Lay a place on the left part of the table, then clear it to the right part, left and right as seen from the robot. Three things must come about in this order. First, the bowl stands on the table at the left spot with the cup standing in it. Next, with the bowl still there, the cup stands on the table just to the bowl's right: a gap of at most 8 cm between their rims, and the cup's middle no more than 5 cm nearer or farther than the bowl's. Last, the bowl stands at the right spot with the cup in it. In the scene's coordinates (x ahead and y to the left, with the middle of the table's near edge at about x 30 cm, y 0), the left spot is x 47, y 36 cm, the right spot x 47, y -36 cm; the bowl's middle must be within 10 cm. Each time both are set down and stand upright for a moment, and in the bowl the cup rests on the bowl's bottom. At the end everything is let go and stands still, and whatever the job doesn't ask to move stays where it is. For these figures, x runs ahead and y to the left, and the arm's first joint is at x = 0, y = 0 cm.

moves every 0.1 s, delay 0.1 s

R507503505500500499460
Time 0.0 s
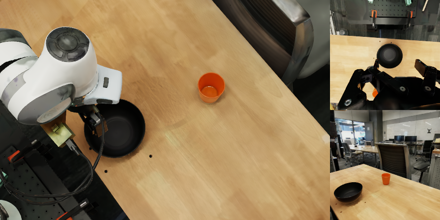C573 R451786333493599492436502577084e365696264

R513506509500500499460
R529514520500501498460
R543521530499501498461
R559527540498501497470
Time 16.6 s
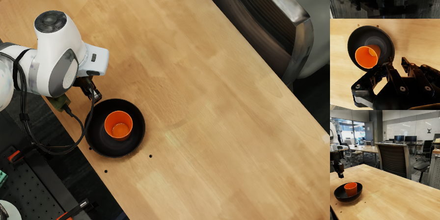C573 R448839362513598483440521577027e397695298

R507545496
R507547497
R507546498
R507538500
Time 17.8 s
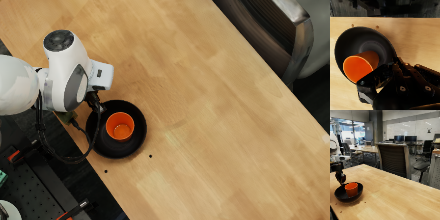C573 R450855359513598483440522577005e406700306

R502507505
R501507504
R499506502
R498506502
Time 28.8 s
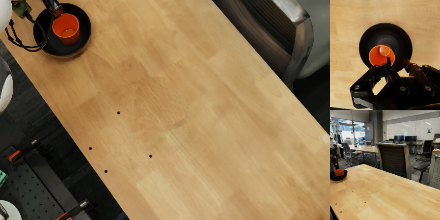C573 R419840427507599491440511579033e404714331

R511531498
R509531498
R507529498
R506523499
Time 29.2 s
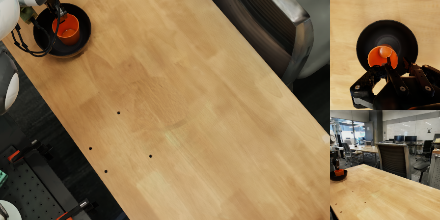C573 R421848427505599491441511580033e405716333

R505517499
R504510500500498498468
R504505500500498498468
R504502500500498498471
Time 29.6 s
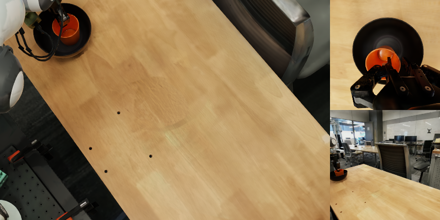C573 R421852426505599491441510580021e406718335

R504500501500498498480
R504500501500498498489
R504501500500498498494
R503501500500498498494
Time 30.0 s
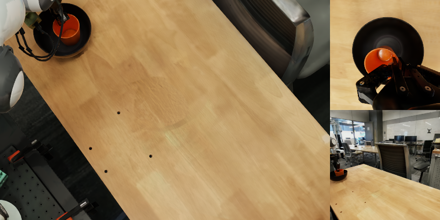C573 R421852426506599491440511579007e406719335

R502501500500499498494
hold
hold
hold
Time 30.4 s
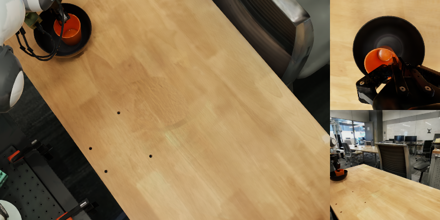C573 R422852426507599491439512578007e406719335

hold
R500494500
R500487500
R500472499
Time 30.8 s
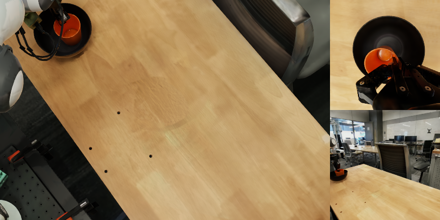C573 R422852426507599491439512579007e406718335

R500459498
R501447493
R501441486
R500446482498500502494
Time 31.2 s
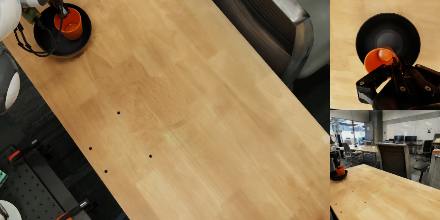C573 R424843428510599493440512579007e405715332

R500454479497500503494
R497470479497499504494
R495483481497499504494
R493492483497499504494
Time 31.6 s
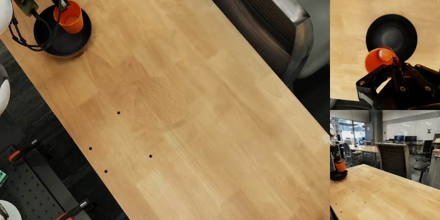C573 R426832427510599493441512580007e403711327

R491495485497499504494
R491494487497499504494
R492493488498499504494
R494493490498499503494
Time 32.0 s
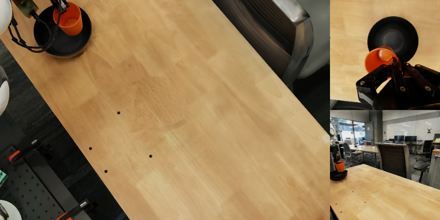C573 R425833425509599491441512580007e403710326

R497493492
R498496495
R499498498
hold
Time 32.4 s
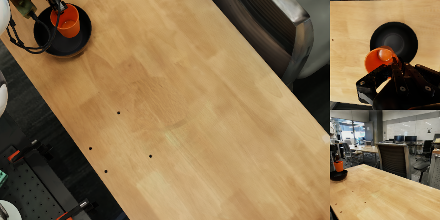C573 R424831423507599490440512579007e403709325

R500502501
R501502501
R501502502
R501501502
R501501502
R501501502
R501501502
R501501502
R501501502
R500501502
R500501502
R500501502
R500501502
R500501502
R506501494
R512501486
R526501467
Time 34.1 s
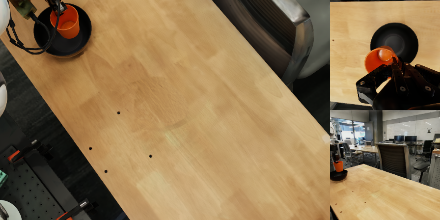C573 R424831422507599490440512579007e403708323

R537500448
R544498434
R545496426
R537505431
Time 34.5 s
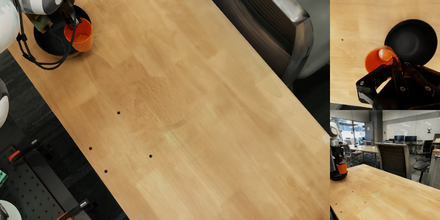C573 R437833408506599488440513579007e405705319

R529515439
R515531456
R506543471
R500545484
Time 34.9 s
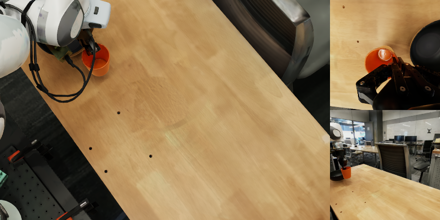C573 R446840394506599489441512580007e406703314

R499544493501498499494
R500535498
R501527500
R501515501
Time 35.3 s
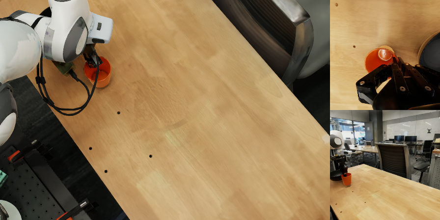C573 R445852392504599489439511579007e409706318

R502506502501500497494
R502502502501500497526
R502502501501500497526
R501502501501500497525
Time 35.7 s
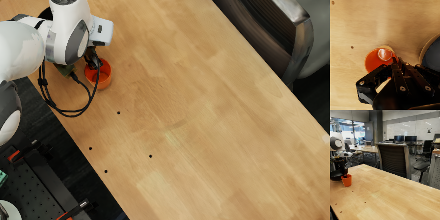C573 R445853392505599490439511579016e410707319

R501502501501500497516
R500501500501500498507
hold
R499500498
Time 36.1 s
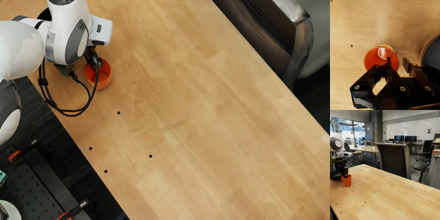C573 R445854393507599491440512579032e410707319

R500500498
R500499498
hold
hold
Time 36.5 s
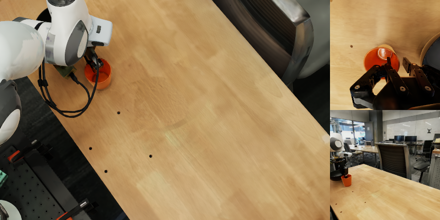C573 R445854392507599491440512579032e410707319

hold
R498491500
R497484500
R496471501
R493460500
R491459498
R489462496
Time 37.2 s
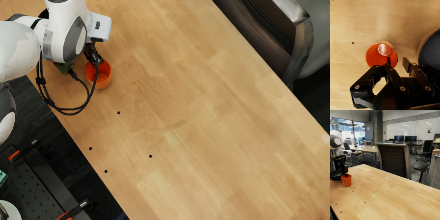C573 R446847394509599492440512579032e407705316

R490474494498500502500
R491486493498499503500
R492494493497499503500
R493498494497499504500
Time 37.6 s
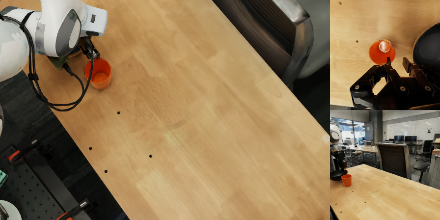C573 R445841394510599493441512580032e404702313

R493498495498499504500
R493498497498499504500
R495497498498499503500
R497497499
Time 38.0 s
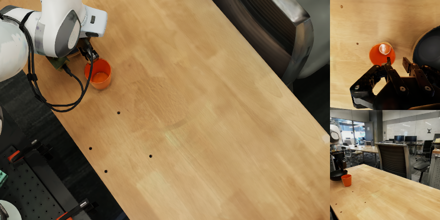C573 R443841393508599491440512579032e404702312

R500497500
R502497501
R503499502
R503500502
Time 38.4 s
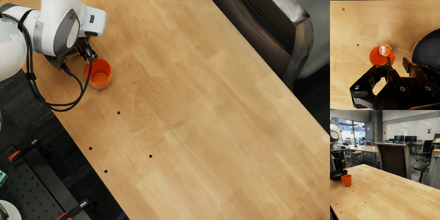C573 R443840392507599490439512579032e404702312

R501501502
R500502501
R500502501
R500502501
R500502501
R500502501
R500502501
R500502501
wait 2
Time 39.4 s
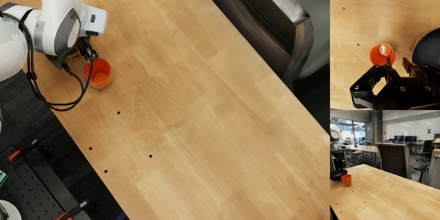C573 R443840393507599490439512579032e404702312

hold
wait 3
R502507500
R504514500
R505523499
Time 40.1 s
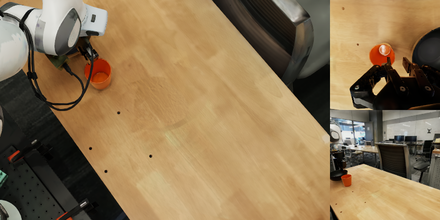C573 R443841393506599490439512579032e405703313

R508530500
R509531500
R510530501
R509524501502500497500
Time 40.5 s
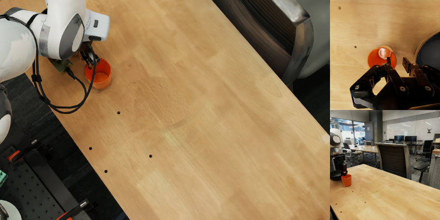C573 R444849391505599489439512578032e408705316

R508518502502501497500
R506510503502501497468
R505505503502500497468
R505502503502500497471
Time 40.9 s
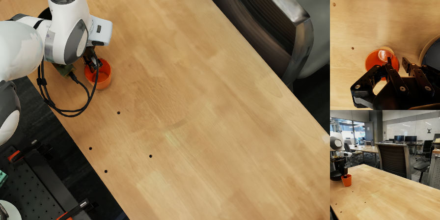C573 R444854391505599489439512579021e410707319

R505501503502500497480
R505501502502500497490
R504501502502500497494
R503501501501500498494
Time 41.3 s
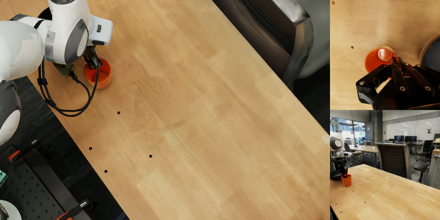C573 R445854392506599490439512579007e410707319

R501501500501500499494
hold
hold
hold
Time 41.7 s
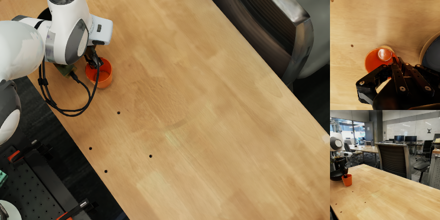C573 R446853393507599490439512579007e410707319

R499501498
R499493498
R499486497
R498470497
R497455497
R493443499
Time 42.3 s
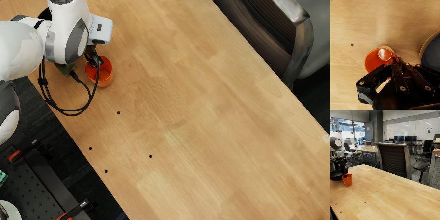C573 R447851394508599492440511579007e408706317

R487437500
R483444502
R482453504498499502494
R485469502498499503494
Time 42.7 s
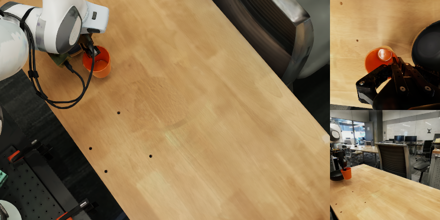C573 R445836396510599493441512580007e404701312

R489481500498499503494
R492489498497499503494
R493492497497499503494
R494492497497499503494
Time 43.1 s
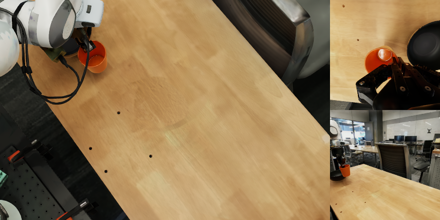C573 R444833396510599493440512579007e402700310

R494492498498499503494
R495492499498499503494
R497494499
R499496498
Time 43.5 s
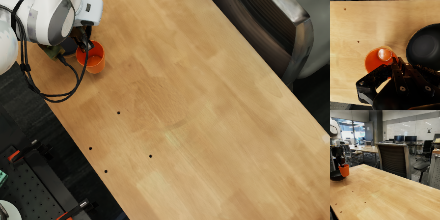C573 R442832396508599490440512579007e401700310

R500498498
R501500498
R501501498
hold
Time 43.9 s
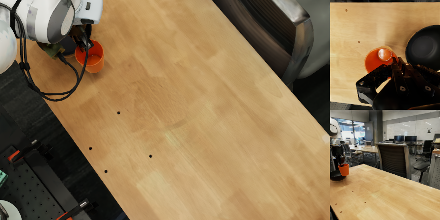C573 R442831396507599490439512579007e401700309

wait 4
R494501507
R488501515
R475501533
R464501550
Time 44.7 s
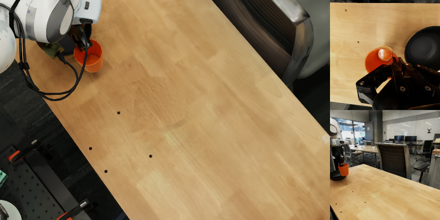C573 R440831398507599491438512578007e401700311

R456503563
R453506570
R460518565
R469529559499503499494
